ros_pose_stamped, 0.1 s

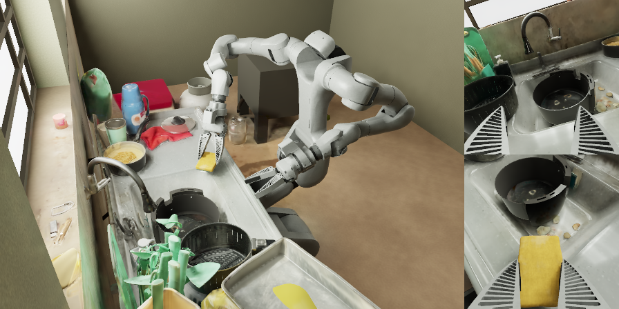R 429 -51 161, 32 39 -86, 76 -65 -1, 68. L 363 260 227, 93 1 -36, -10 -96 -27, 119. Camera 796 1252 1107, -28 -78 -56, -94 34 0
right_pose: {position: {x: 0.4290, y: -0.0507, z: 0.1611}, orientation: {x: -0.876, y: -0.405, z: -0.236, w: 0.115}}
right_gripper: {position: 0.0684}
left_pose: {position: {x: 0.3631, y: 0.2599, z: 0.2273}, orientation: {x: -0.817, y: 0.117, z: -0.558, w: 0.084}}
left_gripper: {position: 0.1185}

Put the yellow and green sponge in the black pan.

right_pose: {position: {x: 0.4322, y: -0.0507, z: 0.1652}, orientation: {x: -0.874, y: -0.407, z: -0.240, w: 0.112}}
right_gripper: {position: 0.0613}
